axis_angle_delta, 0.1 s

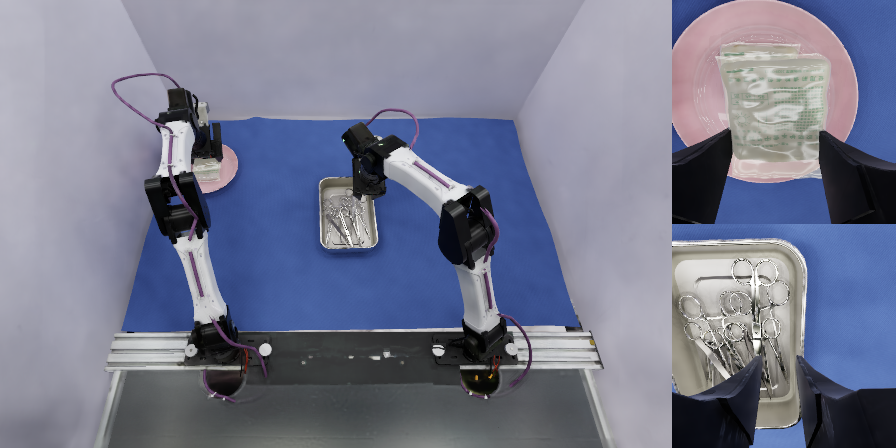R 403 -46 91, 39 1 -92, 3 -100 0, 33. L 539 425 77, 47 5 -88, 12 -99 0, 73. Camera -176 54 952, 49 -2 -87, 0 -100 2

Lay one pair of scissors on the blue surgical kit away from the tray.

right rotation: -0.71 -0.70 0.09 0.1; gripper: 3.2
left position: 0.1 0.8 1.1; rotation: -0.48 -0.21 -0.85 0.8; gripper: 3.1
